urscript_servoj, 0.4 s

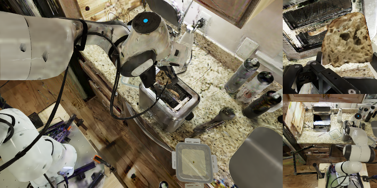R joints 1 -9 -13 -134 -1 150 9, 571 -117 282, 38 -6 -92, 33 94 7, 81. Camera 196 -345 872, 32 35 -88, 73 -68 0
servoj([0.0154, -0.1503, -0.2198, -2.3388, -0.0141, 2.6110, 0.1505])
rq_move(20)

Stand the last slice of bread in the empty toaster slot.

servoj([0.0722, -0.1182, -0.3427, -2.3524, 0.1780, 2.6990, -0.3918])
rq_move(21)
